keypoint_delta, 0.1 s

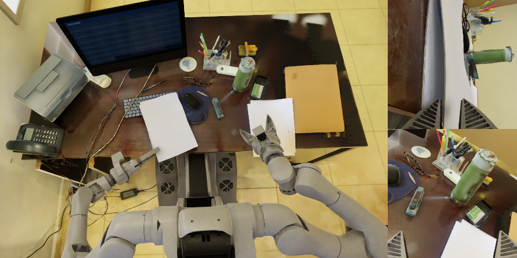R 258 966 353, -7 64 77, 85 -37 38, 119. L -191 1167 286, 77 22 60, 25 -97 4, 24. Camera 1200, 0 95 33, 100 0 0

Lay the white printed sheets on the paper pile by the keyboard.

R500500500504498502496502498 L503488496500520498493527488
